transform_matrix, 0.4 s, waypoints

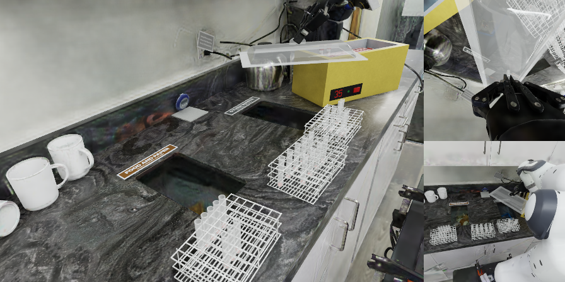R 563 -65 251, 40 40 -82, -71 70 -1, 7. Camera 105 671 414, 66 -57 -49, -68 -73 -7
matrix: -0.573 -0.714 0.402 0.563 -0.590 0.700 0.403 -0.065 -0.569 -0.006 -0.822 0.251; gripper: 0.007

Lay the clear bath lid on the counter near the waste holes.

matrix: -0.630 -0.638 0.443 0.608 -0.521 0.770 0.368 0.097 -0.576 0.001 -0.818 0.198; gripper: 0.000
